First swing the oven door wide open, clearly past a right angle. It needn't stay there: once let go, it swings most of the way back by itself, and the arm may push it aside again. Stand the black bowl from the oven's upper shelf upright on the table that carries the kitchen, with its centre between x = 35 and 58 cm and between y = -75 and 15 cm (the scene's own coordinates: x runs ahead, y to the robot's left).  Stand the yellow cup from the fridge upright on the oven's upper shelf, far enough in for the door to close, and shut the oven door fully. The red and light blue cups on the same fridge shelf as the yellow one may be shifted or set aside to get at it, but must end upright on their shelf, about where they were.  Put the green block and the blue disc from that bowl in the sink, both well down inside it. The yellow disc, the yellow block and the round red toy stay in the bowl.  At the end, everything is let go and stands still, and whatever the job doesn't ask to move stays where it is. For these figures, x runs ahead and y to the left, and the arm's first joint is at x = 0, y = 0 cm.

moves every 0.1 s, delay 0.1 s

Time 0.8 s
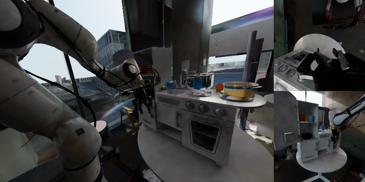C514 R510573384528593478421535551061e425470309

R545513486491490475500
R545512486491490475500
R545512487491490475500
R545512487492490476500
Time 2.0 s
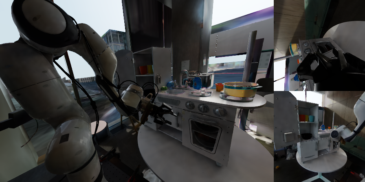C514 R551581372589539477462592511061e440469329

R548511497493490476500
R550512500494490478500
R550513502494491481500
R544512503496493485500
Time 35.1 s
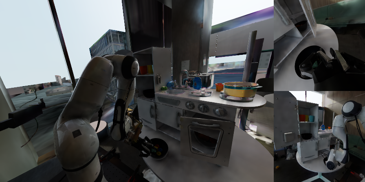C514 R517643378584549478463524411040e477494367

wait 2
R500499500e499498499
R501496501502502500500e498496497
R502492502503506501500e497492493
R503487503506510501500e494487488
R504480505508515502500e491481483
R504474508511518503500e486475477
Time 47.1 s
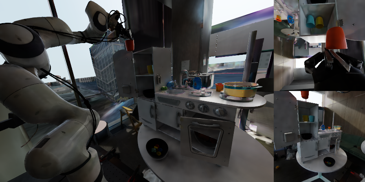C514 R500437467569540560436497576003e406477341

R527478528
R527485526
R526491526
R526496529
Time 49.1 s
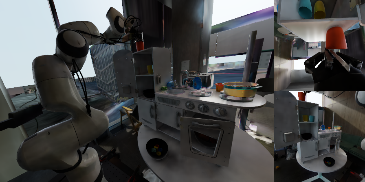C514 R522441487568542560435497576003e430478359

R500498505
R500498503
R499498501
R499498500
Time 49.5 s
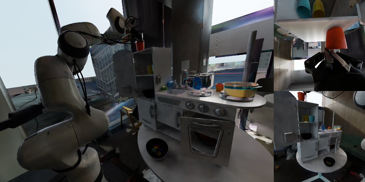C514 R522441488568542560435496576003e431478360

R499498499
R500498499
R501498498
R501499498
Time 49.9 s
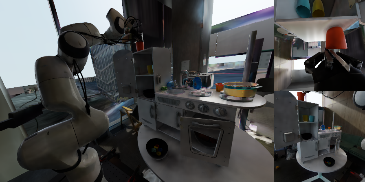C514 R522440488568542560435496576003e431478360

hold
hold
hold
R494492494500500501540
R488485489500500501540
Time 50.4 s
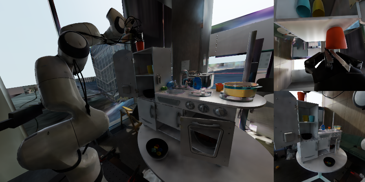C514 R522440488568541560435496576005e430478360

R478485479500500501540
R469491470499500501540
R469499471499500502540
R470511469498500502540
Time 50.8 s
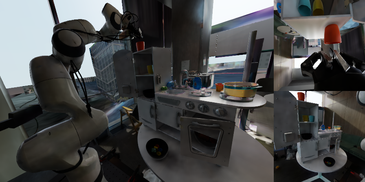C514 R513432482568539561434496575040e426477355

R474521468498501503540
R475525465498502502538
R482524473498502500530
R487534477499502499521
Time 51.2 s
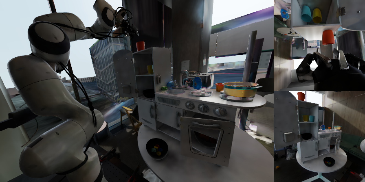C514 R504433473566541562433495574075e417475346

R492546480500502498512
R495557480501503497500
R498550482500503497500
R502553484500503497500
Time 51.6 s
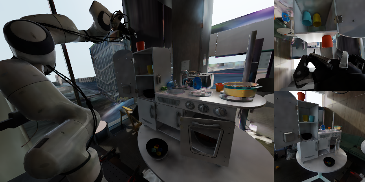C514 R500441470567539563433494574087e408476340

R505556487501502497500
R507563489501502496500
R507556490500502497500
R506558489500502497500
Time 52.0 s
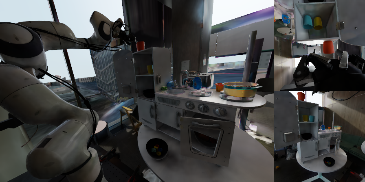C514 R501452469569535563434494575087e401479337

R504559489500501497500
R502564490501501497500
R501556491
R501558493500501497500
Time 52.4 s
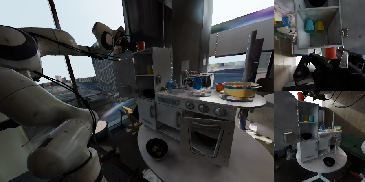C514 R503464467570532564435494575087e397481336

R501560495500501497500
R502565497500500497500
R500556497
R508551504500502499500
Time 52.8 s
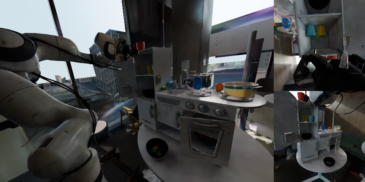C514 R505476467571528564434495575087e395482337

R514546512500504499500
R517543516500504499500
R522539520500505499500
R522532522500504500500
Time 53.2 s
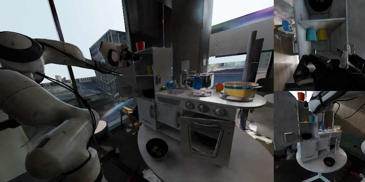C514 R510485470574527562437495577087e395484343

R520524523500504501500
R513518521
R509514520
R506514519499501501500
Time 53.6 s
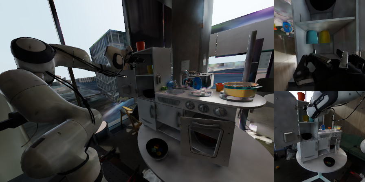C514 R517489475576527559440495580087e398485351

R504514517
R503515516
R503514514499501501500
R502514513
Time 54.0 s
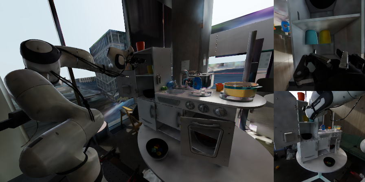C514 R520490478577526558441495581087e400486355

R502514513
R502514512
R499513510
R497512509
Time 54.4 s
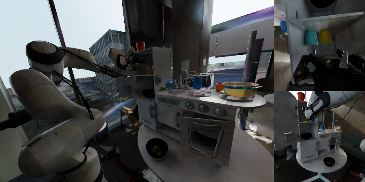C514 R522491480578527557442495581087e401487358

R495511507
R494511507
R494511506
R495511506
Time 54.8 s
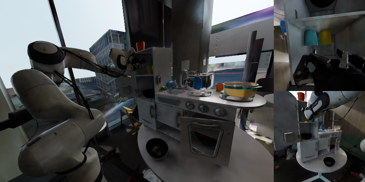C514 R522491480577527557442495581087e401487358

R496509505
R498506502
R500503500
hold
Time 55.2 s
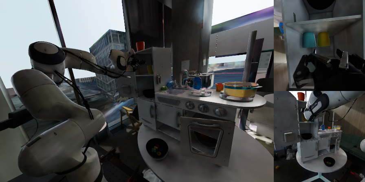C514 R521493482577528558441495581087e401487359

hold
hold
hold
hold
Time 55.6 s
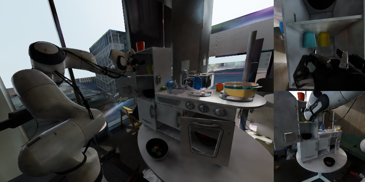C514 R521493482577528557442495581087e402487360

R509504508500503500500
R519508517500505500500
R526511524500506500500
R530510527500507499500
R529507527499508498500
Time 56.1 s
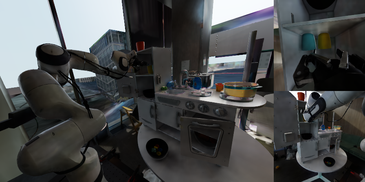C514 R527497486579528555445494583087e405490365

R525504525499508498500
R516500520499506498500
R512499518500505498500
R509498516500505499500
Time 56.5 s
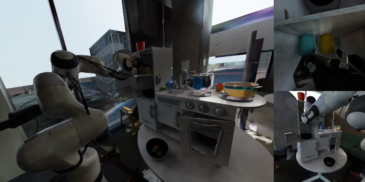C514 R534500491582528549450496586087e408495374

R510497515500504499500
R507496512500503499500
R507496510
R507496509500503499500
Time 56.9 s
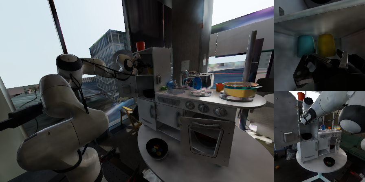C514 R536501494584528546453497588087e410498378

R508496508500503500500
R509496508500503500500
R510496507500503499500
R509496506
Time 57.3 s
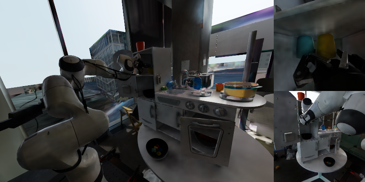C514 R538502495585529545454497589087e411500380

R507495504
R505495502
R504494501
R503494501
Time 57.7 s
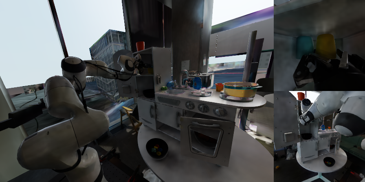C514 R539502496585528544455498589087e412501382

R503494500
R502495500
R502496499
R502498499
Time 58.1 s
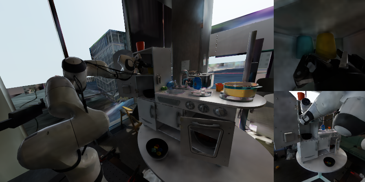C514 R539501497586528543456497590087e412501382

R501498498
R501499498
R501499498
R501499498
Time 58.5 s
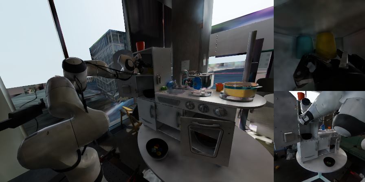C514 R540501497586528543456496590087e413502382

R501499498
R501499498
R501499498
R501499498
R501499498500500500460
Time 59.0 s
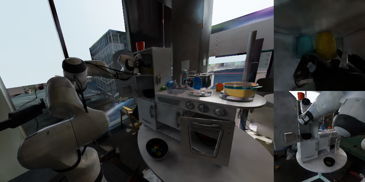C514 R540501497586528543456497590087e413502382

R501499498500501500460
R500500498500500500460
R499501499500500501460
R499501500500500501460
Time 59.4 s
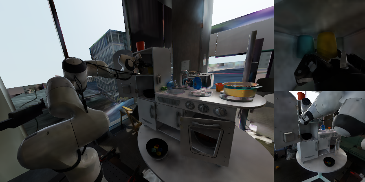C514 R540501497586527543456497590080e413502382

R499501500500500501460
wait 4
R491498494500499500490
R484496488500497500490
R476495481500496500490
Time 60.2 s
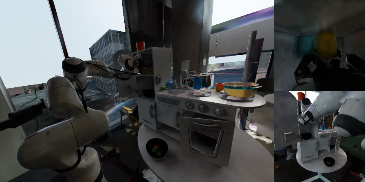C514 R539500496586527543456497590080e411501381

R470496476500494501490
R464499473501492502490
R459502473501491502490
R456505472501490503490
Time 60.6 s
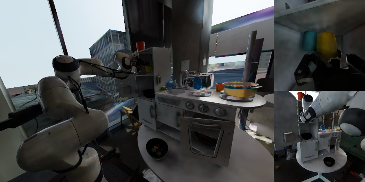C514 R533495488586526545454498589080e404498374

R454507472500489503490
R461510478500490502490
R461511478500490502490
R460512477500490502490
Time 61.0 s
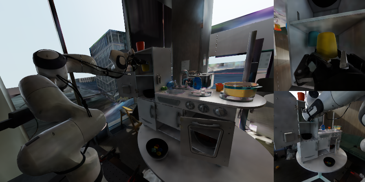C514 R522493479582527550449497586080e397493362

R461511477500490501490
R457511476500489501490
R457512476499489501490
R459513478499490501490
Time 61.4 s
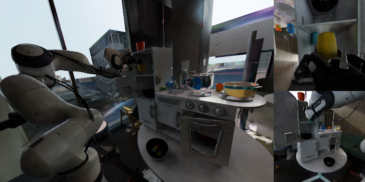C514 R513490470579527555444496582080e392489350

R468514485499492501490
R472514489499493501490
R476514491499494500490
R478513492499494499490
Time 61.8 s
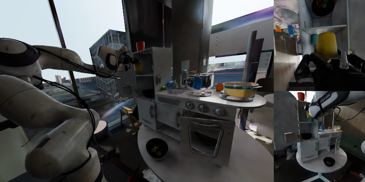C514 R506490465576528559440495580080e389487340

R479512493499494499490
R480512494499495499490
R481512496499495499490
R482513497499496498490
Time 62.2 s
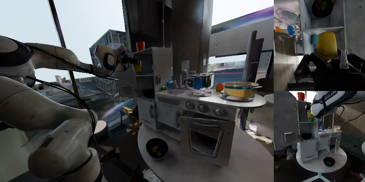C514 R503490462574529561438494578080e388487335

R482513497499496498490
R483512496499496498490
R484512497498496498490
R486512499498497498490
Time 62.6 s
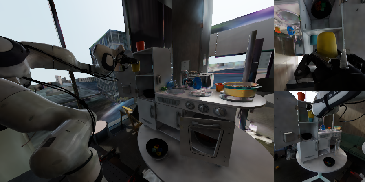C514 R500490460573529563436494577080e387487332

R488513501498497498490
R489513502498498498490
R490513502498498498490
R490513503499498498490
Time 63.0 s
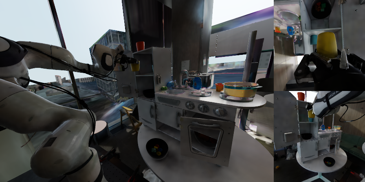C514 R500490460572529563436494576080e387487330

R491512503
R493509503
R496505502
R499501502
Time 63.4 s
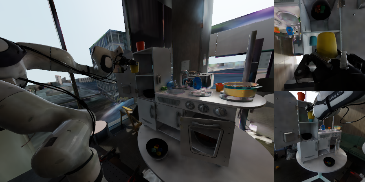C514 R497493460572528564434496575080e386487330

hold
R501499501
R501499501
hold
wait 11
